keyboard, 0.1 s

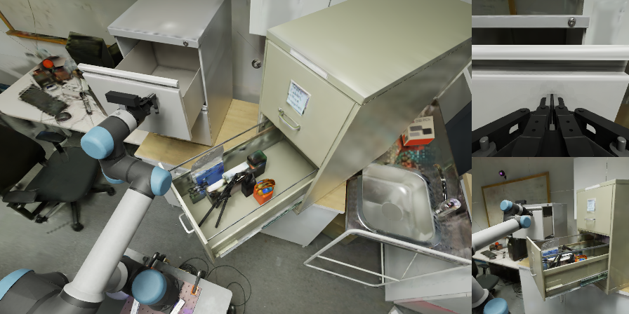R -299 561 642, 24 26 94, 97 -1 -24, 1. Camera 1150, 0 82 57, 100 0 0

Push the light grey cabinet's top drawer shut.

> d1 w2 x1
